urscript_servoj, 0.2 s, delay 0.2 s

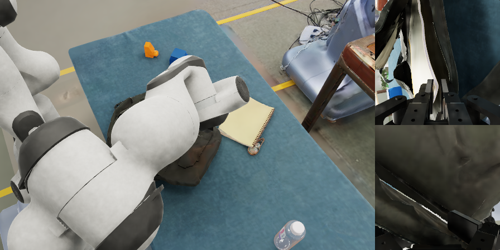R joints 120 -19 -99 -133 22 114 -9, 346 16 204, -53 45 -72, -48 -86 -18, 28. L joints -76 2 -12 -167 70 116 -125, 181 39 87, 83 24 -50, -47 -15 -87, 7. Camera 172 -516 1048, 25 48 -84, 89 -45 0
servoj([2.0996, -0.3309, -1.7239, -2.3267, 0.3894, 1.9862, -0.1532]) # right
rq_move(172) # right
servoj([-1.3340, 0.0396, -0.2093, -2.9211, 1.2221, 2.0292, -2.1819]) # left
rq_move(233) # left

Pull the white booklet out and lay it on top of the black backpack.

servoj([2.1815, -0.1834, -1.8476, -2.3121, 0.5584, 1.9838, 0.1805]) # right
rq_move(254) # right
servoj([-1.3491, 0.0646, -0.2261, -2.9174, 1.2080, 2.0955, -2.2160]) # left
rq_move(255) # left
